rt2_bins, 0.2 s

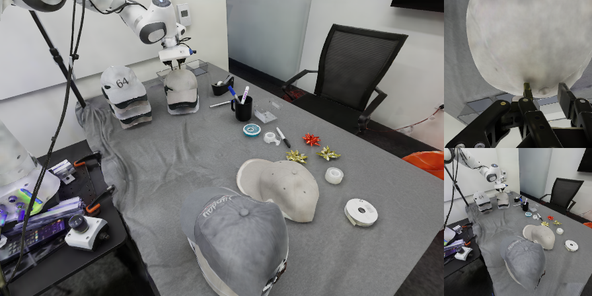R 703 362 179, 18 40 -90, -92 40 -1, 35. Camera 265 -715 617, 40 63 -67, 81 -58 -6

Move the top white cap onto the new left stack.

0 125 125 140 128 128 128 55
